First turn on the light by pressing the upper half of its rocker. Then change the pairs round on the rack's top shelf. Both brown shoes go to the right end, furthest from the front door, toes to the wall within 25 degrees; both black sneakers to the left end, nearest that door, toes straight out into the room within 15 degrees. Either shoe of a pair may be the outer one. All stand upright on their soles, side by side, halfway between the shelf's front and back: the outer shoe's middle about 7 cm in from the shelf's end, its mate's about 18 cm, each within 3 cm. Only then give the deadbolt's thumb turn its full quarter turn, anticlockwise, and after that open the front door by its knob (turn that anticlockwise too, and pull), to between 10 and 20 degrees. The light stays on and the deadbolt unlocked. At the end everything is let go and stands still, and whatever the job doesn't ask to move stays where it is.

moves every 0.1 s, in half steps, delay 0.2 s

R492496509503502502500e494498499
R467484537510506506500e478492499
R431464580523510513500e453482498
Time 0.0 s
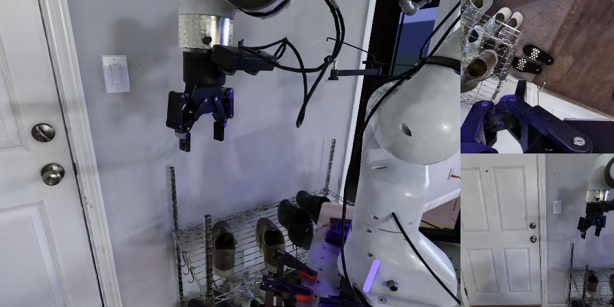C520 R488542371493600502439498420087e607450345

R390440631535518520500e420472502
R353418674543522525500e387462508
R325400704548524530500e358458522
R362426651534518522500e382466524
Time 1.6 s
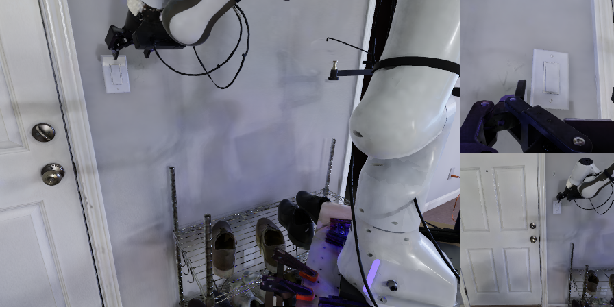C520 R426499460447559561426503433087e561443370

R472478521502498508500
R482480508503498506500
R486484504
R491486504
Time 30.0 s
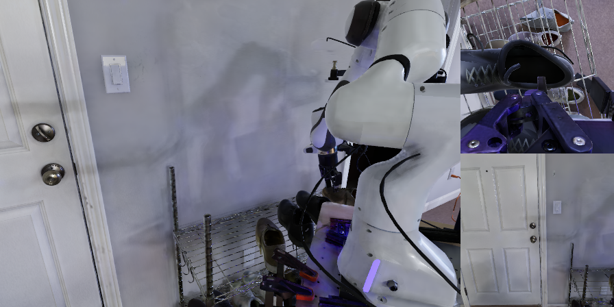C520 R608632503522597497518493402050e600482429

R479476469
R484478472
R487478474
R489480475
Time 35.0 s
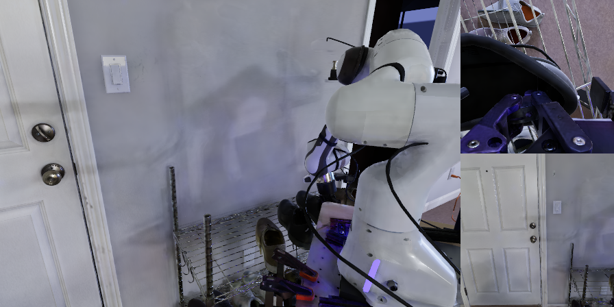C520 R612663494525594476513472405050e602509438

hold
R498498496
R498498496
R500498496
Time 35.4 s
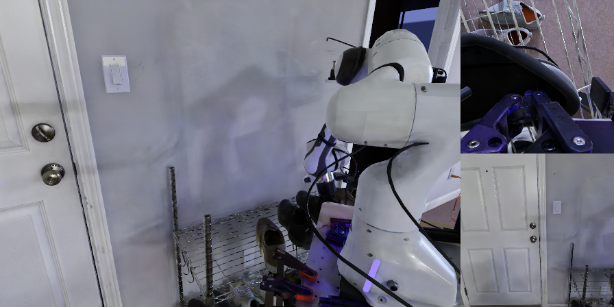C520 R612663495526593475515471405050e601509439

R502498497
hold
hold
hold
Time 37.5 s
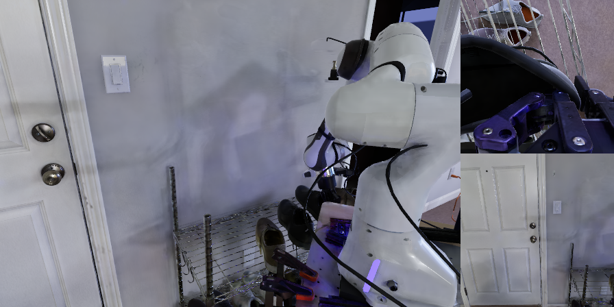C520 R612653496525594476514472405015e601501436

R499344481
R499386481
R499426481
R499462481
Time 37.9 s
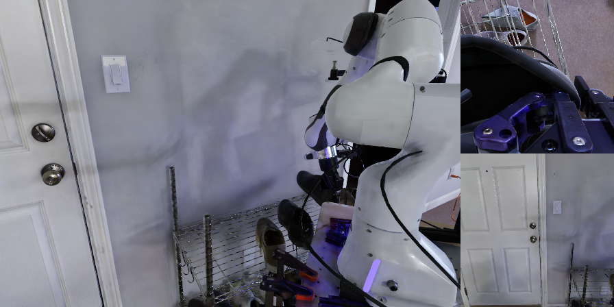C520 R612633496525594476514472405015e601488431

R497484485
R497490489
R499488495
R500486500
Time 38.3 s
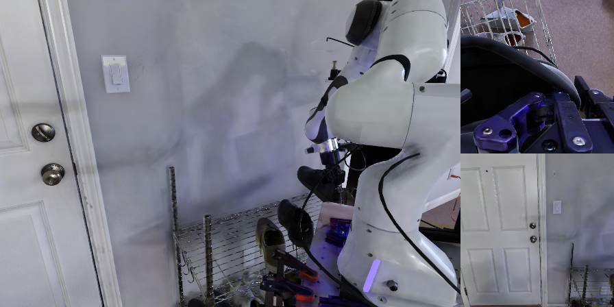C520 R612630494525593475515471406015e600483429

R502486501
R502490501
R500494500
hold
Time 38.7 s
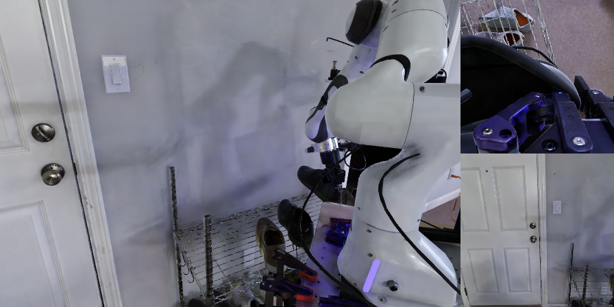C520 R612629494525593475514471405015e600482429

hold
hold
hold
hold
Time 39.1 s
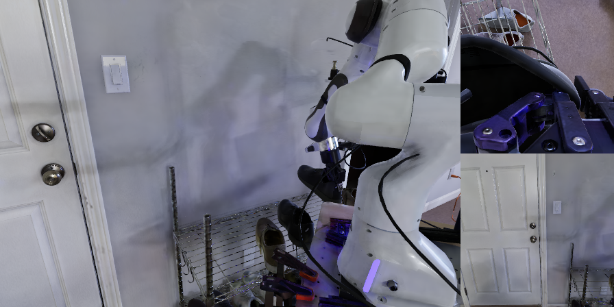C520 R612628494526593475514470405015e600482428

hold
R471500490496510502490
R442498480495522504490
R419496472493530505490
R409496470496534502490
R408498468498536499490
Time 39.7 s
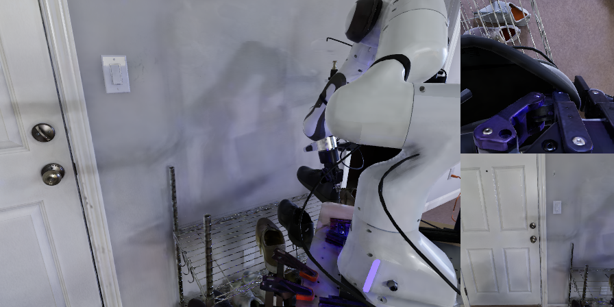C520 R607628492522593471510469406015e599481428

R409498466500538496490
R412496465500538496490
R411496467501540494490
R411494470501540494490
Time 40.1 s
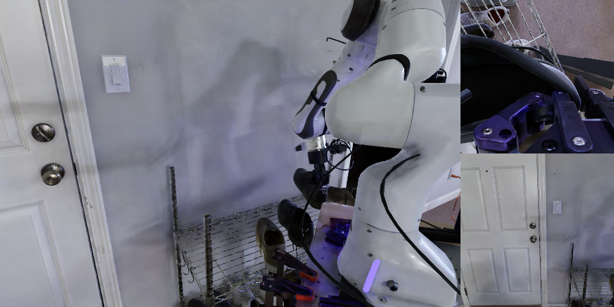C520 R591628487514593466494467406015e596481429

R411494474501540494490
R412496477501540494490
R413496480503540495490
R412498481503540495490
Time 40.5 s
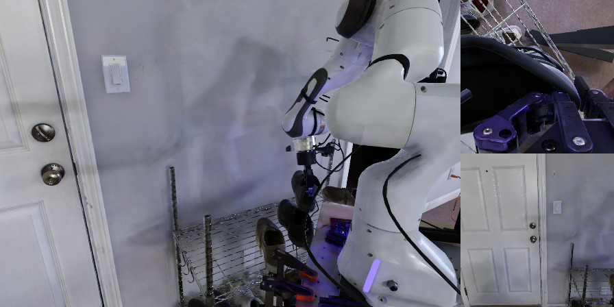C520 R576628483507593463477465409015e593480429

R410500485504540493490
R409500489506542494490
R407502493506542494490
R406502494506542494490
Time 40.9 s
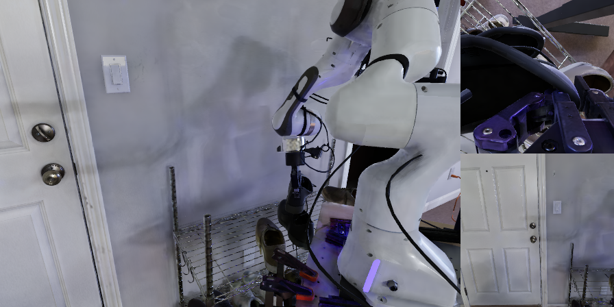C520 R562628479501592461461464415015e589479430

R408502495506542494490
R406502499506544494490
R407504502505544496490
R411504502505544496490
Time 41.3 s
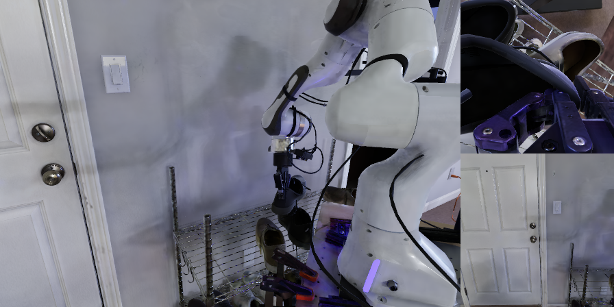C520 R549628477495592461447464423015e586479430

R409506505505544496490
R408508507503546495490
R405510508503548495490
R402512510503548495490
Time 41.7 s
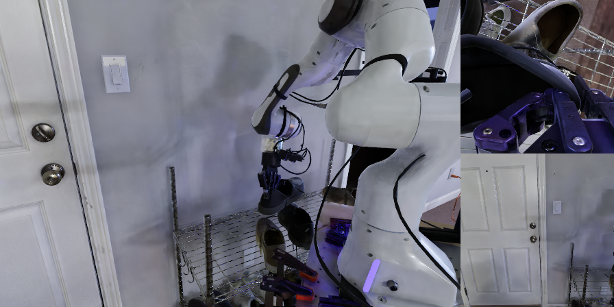C520 R533627476487592463432465436015e581479431

R401516512503550495490
R400518514502550497490
R400518516502552497490
R400518521502554497490
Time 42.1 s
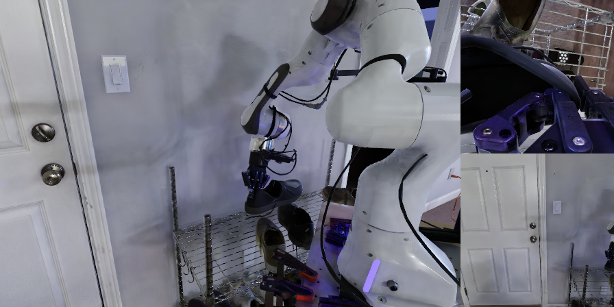C520 R518626476481592467419466452015e576480431

R400518525502556497490
R401516528501556498490
R399516532501558498490
R398516533499560497490
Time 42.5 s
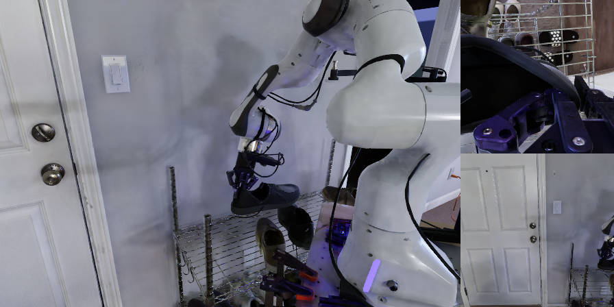C520 R505626477475593472411467470015e571481432

R398518536499562497490
R400520537499562497490
R406520538499564497490
R413522540499564497490
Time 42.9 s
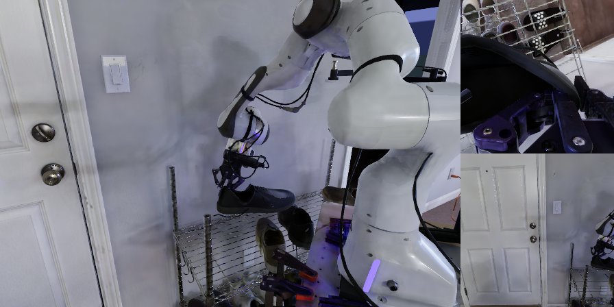C520 R488626480467592480406466498015e564483432

R419522541499564497490
R424522539499564497490
R429522540499566497490
R434522538499566497490
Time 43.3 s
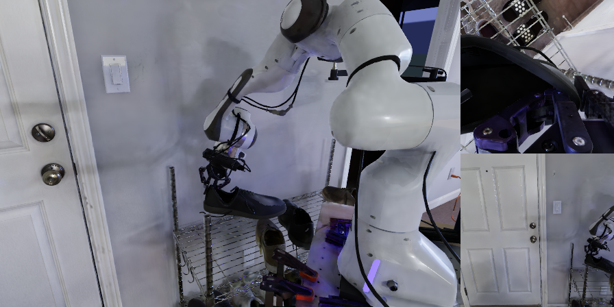C520 R476626483463592489408466522015e557484432

R438522536499566497490
R443522534499564497490
R448528530499564497490
R453534529501564498490
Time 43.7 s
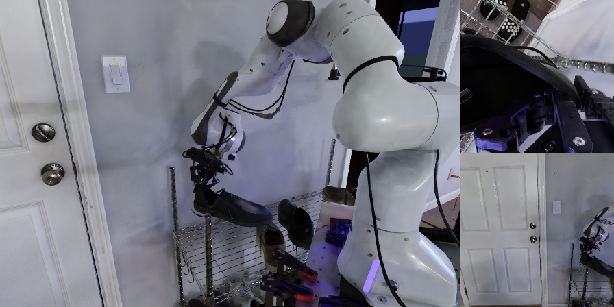C520 R465626486462593501420467551015e546486429

R462550529501564498490
R471566530501564498490
R490586533501564498490
R506602538501564498490
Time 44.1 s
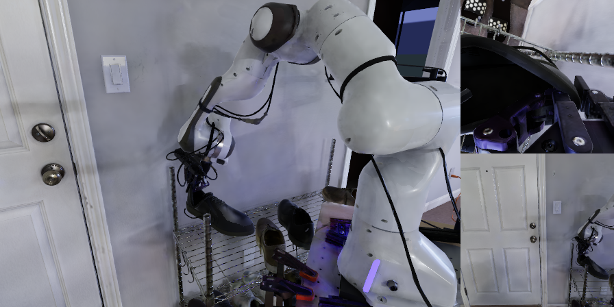C520 R459629488465593511438468572015e535489425

R516614540501554498490
R524618539503546499490
R520604537503534499490
R513596530503524502490
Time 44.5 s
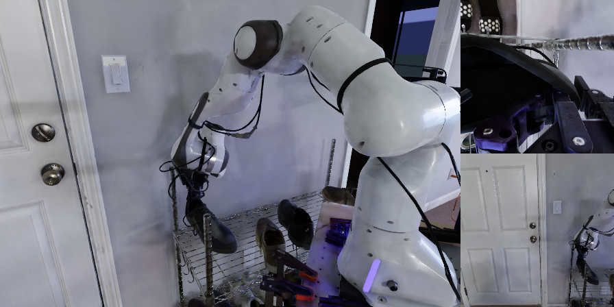C520 R460639490469593518456469584015e528496423

R504586525503516502490
R498576520503512502490
R497568517502510501490
R495558516502508501490
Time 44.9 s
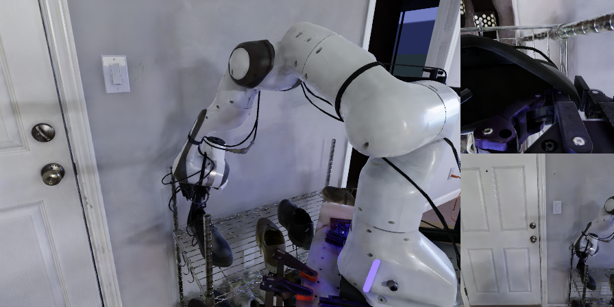C520 R463650492472593521464469588015e525506424

R495552513503508502490
R496546511503506502490
R497544510502506501490
R498544508502506501490
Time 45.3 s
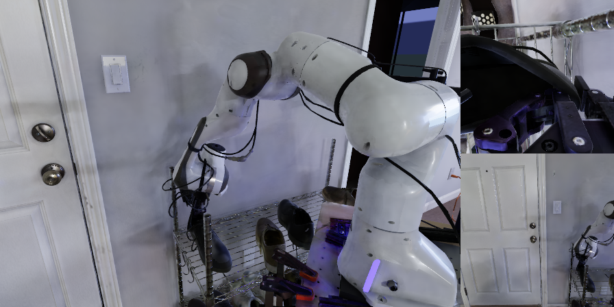C520 R462656493472593522465469588015e525512425

R498544508
R499542506
R499536506
R499532506
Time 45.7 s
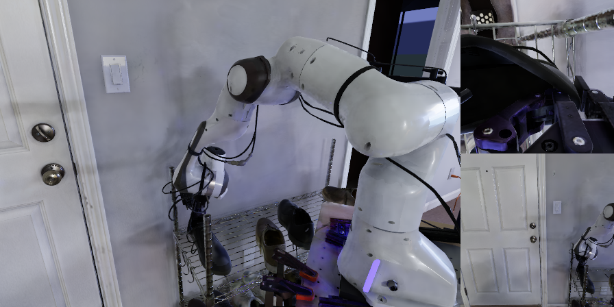C520 R462659493472593522465469588015e524515426

R499526506
R500524504
R500522504
R501522503
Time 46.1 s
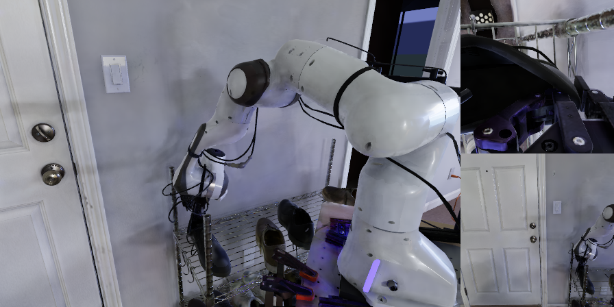C520 R462660494472593522465469588015e524517426

R501522503
R501516503
R501510503
R500502504
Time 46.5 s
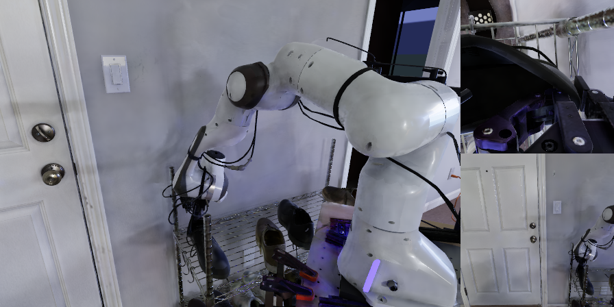C520 R462662494472593523467468589015e524518426

hold
hold
hold
R501500503500500500535
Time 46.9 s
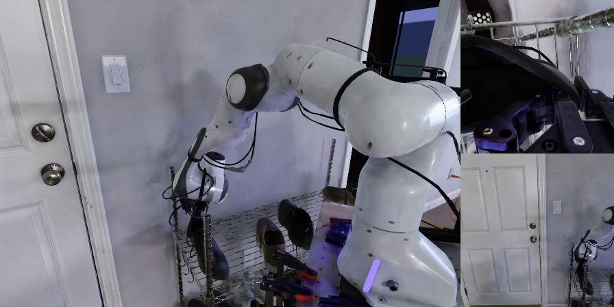C520 R462663494472593523468468589015e524519426

R501500503500500500535
R501500503500500500534
R503502499501498498525
R514472487499498497516
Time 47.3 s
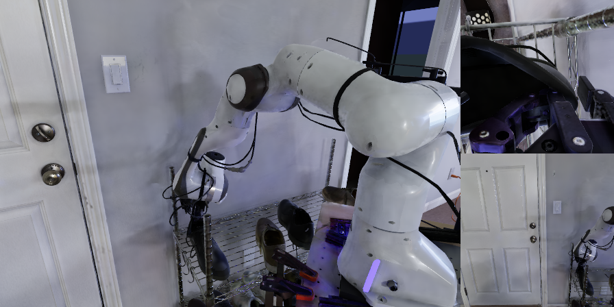C520 R462663494471593524468468589029e524520426

R524442479498498499507
R540398467495504493500
R554360455492510486500
R551376456491510488500
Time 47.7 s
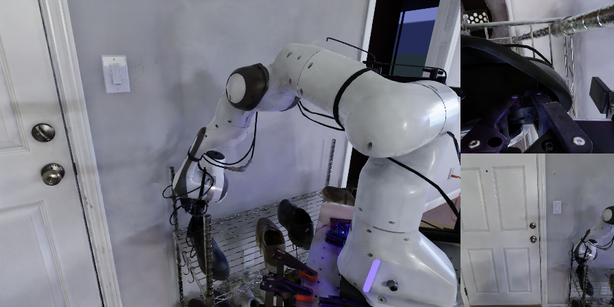C520 R462660495472593525468467589049e523515424

R565380440487516483500
R580392429481520480500
R604416424479522476500
R610432421479522476500
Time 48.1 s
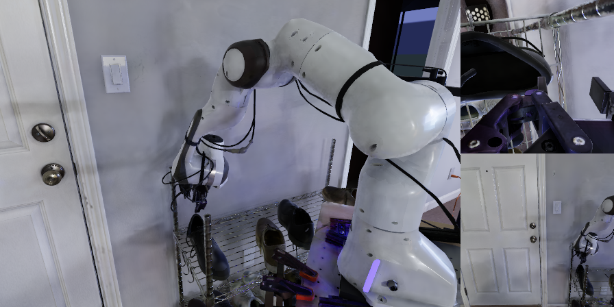C520 R467644493479595525471470591049e521501418

R615450416480522479500
R618464416479522481500
R618474416479522481500
R614476418479522484500
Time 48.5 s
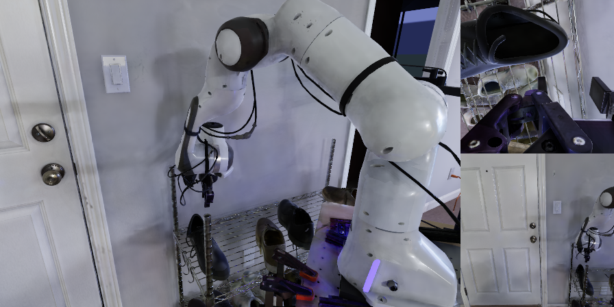C520 R478638488491597521477477595049e517490410

R610476418479522484500
R606476416478522485500
R605474415478522485500
R604474417476520486500
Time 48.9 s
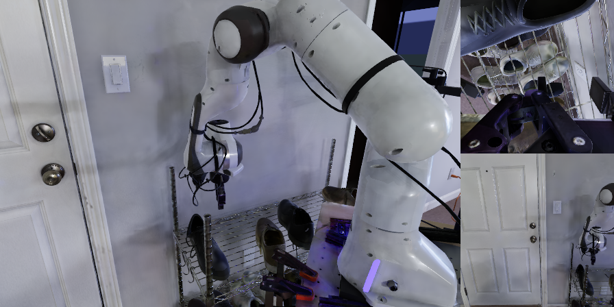C520 R493637481502599516485485598049e517485404

R604474417476520486500
R604474417476520486500
R602474416476520489500
R600476415476520489500
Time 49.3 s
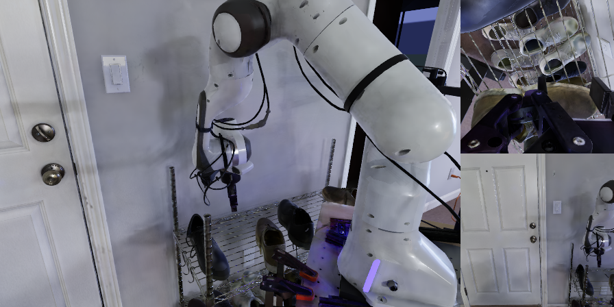C520 R507635475511599508495493600049e517481401

R592476417475518490500
R582476422477516491500
R569476429481514493500
R547478439483510497500
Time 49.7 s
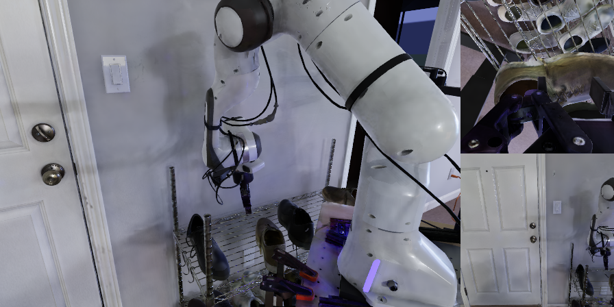C520 R520634468519598499504500600049e518479400

R538480441485508498500
R532482445485508498500
R531482446487508499500
R528482447487506499500
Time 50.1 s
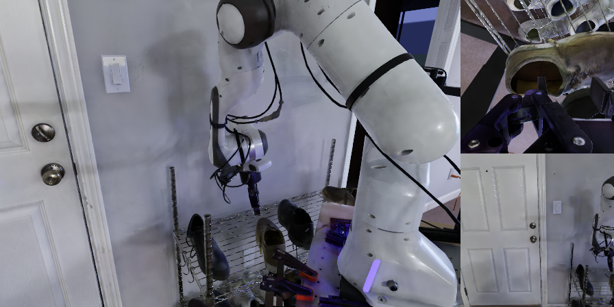C520 R528633464522597493510505599049e519477399

R527482449486506501500
R525482449486506501500
R524482451487506502500
R523482453487504502500
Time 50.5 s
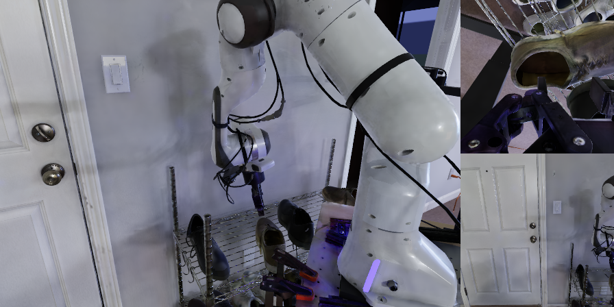C520 R531633462524597490512507599049e519476399

R517482454487504502500
R513482457489502503500
R507484460489502503500
R505484459491502504500
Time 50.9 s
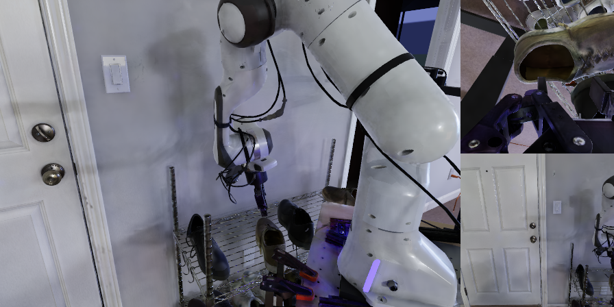C520 R533633461525596489514508599049e520476399

R504484461491502504500
R504484461491502504500
R503484467491502504500
R500488477494500503500
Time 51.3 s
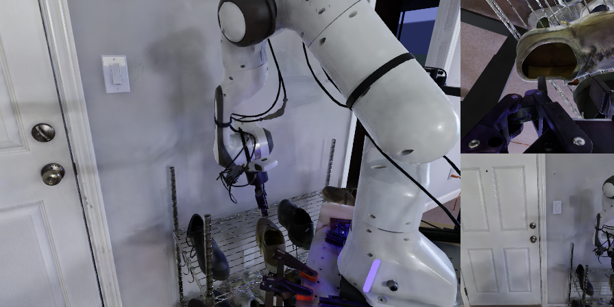C520 R534633460525596488514509599049e520475399

R498492487
R499498497
hold
R502506504
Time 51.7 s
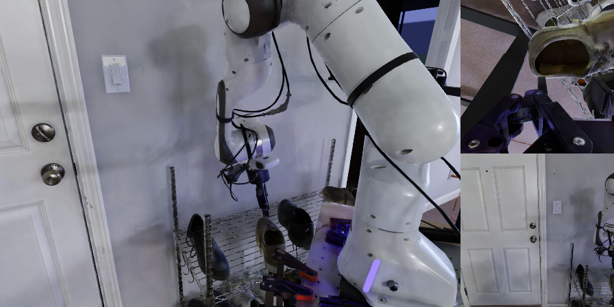C520 R534630456523596484515512598049e522472398

R502506504
R502506504
R501506505
R501506505
R501506505
R500506504
R500506504
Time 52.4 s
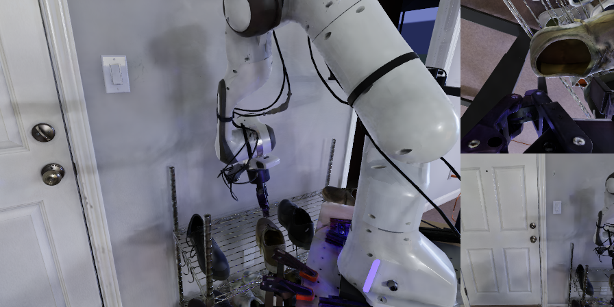C520 R534630456523596484515513598049e523472398

R499504506
R499504506
R499504506
R500502504
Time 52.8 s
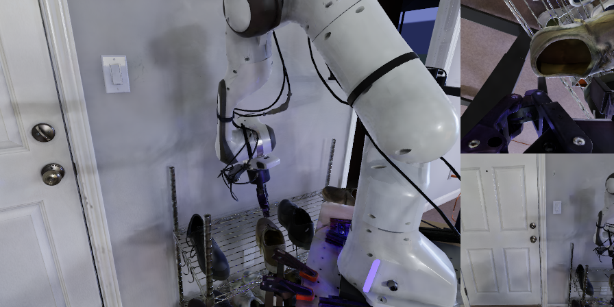C520 R534631456523596484514513598049e523472399

R499502502
hold
hold
hold
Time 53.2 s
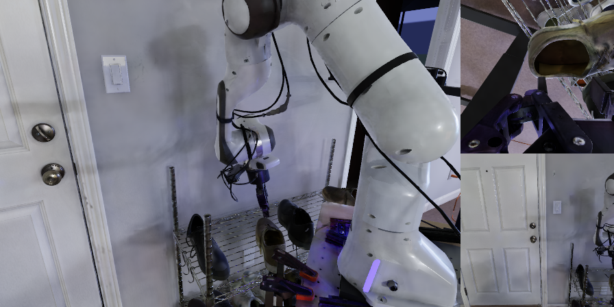C520 R534631457524596484514513598049e522473399

hold
R505522484497502501500
R510544471495502501500
R517564459492502502500
R521574456492502502500
R522578457494502503500
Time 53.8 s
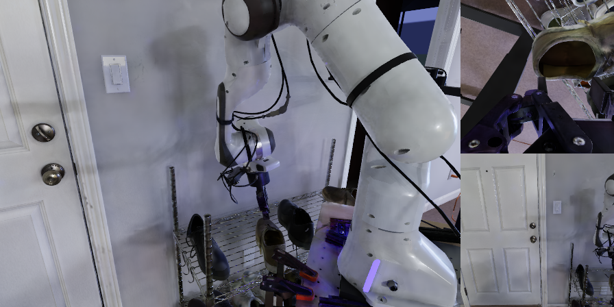C520 R534634454523596482515515598049e522474400

R521580459494502503500
R519580463494502503500
R519578467495502501500
R513558482
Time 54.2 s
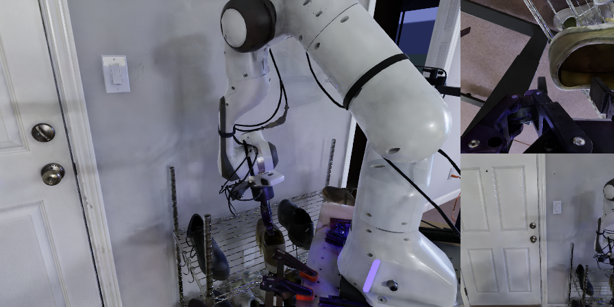C520 R537645446522594476515521597049e521480406

R511554488
R508550493501500503500
R508548493
R510542494
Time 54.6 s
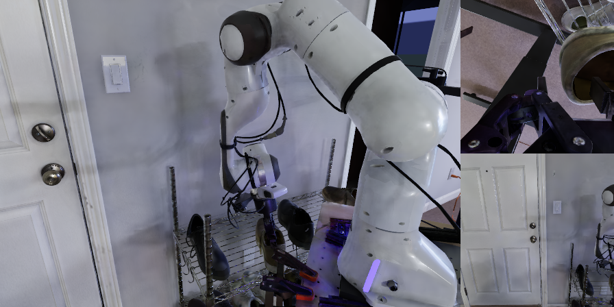C520 R540653441522594473516524596049e520487411

R511536497
R510530499
R506526501
R506524501
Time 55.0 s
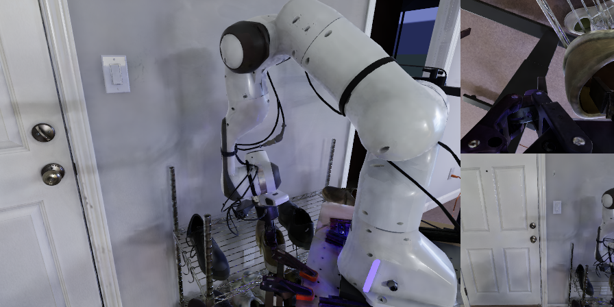C520 R541659439522593472515525596049e520492414

R508524502
R509524501
R508520502
R508514502
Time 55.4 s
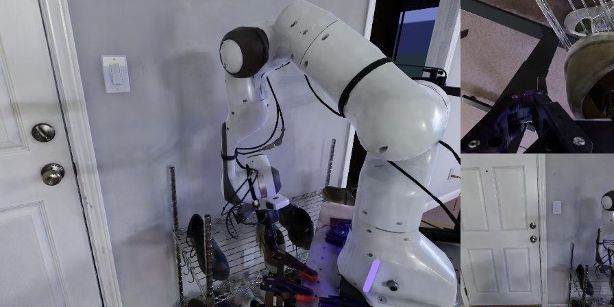C520 R541662439521594472515525596049e520494415

R506510506
R506506506
R504504505
R504502505
